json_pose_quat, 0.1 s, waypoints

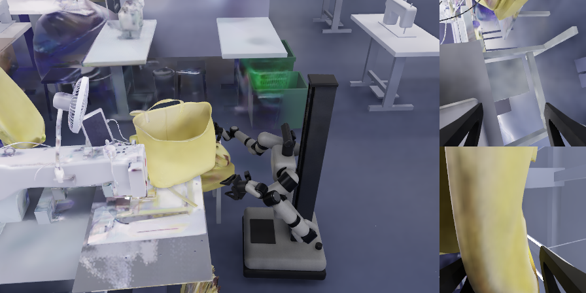R 521 -519 142, 89 31 33, -32 -9 94, 56. L 357 281 308, 82 -38 -43, -39 18 -91, 59. Base. Camera 326 1696 1517, 3 -82 -56, -100 -4 0
{"right": {"position": [0.521, -0.519, 0.142], "rotation": [0.478, 0.331, 0.474, 0.661], "gripper": 0.056}, "left": {"position": [0.357, 0.281, 0.308], "rotation": [0.289, -0.455, 0.711, -0.451], "gripper": 0.059}, "base": [0.000, 0.000, 0.000]}

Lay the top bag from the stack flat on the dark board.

{"right": {"position": [0.522, -0.519, 0.142], "rotation": [0.479, 0.330, 0.474, 0.661], "gripper": 0.055}, "left": {"rotation": [0.291, -0.455, 0.711, -0.450], "gripper": 0.060}}
